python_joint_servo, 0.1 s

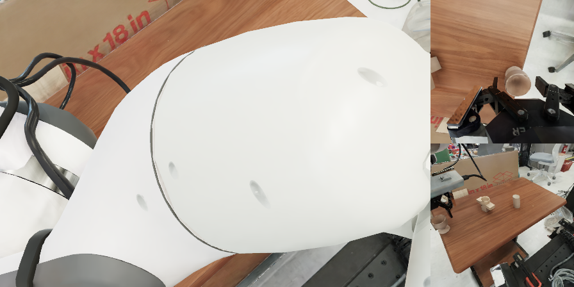R joints 25 39 3 -101 -5 140 17, 581 308 47, -1 -1 -100, -25 97 0, 74. Camera 267 278 826, 31 -26 -91, -64 -77 0
arm.servo_j([0.433, 0.677, 0.055, -1.767, -0.087, 2.439, 0.291])
arm.gripper.move(0.074)

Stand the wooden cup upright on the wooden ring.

arm.servo_j([0.432, 0.676, 0.055, -1.775, -0.086, 2.455, 0.289])
arm.gripper.move(0.034)
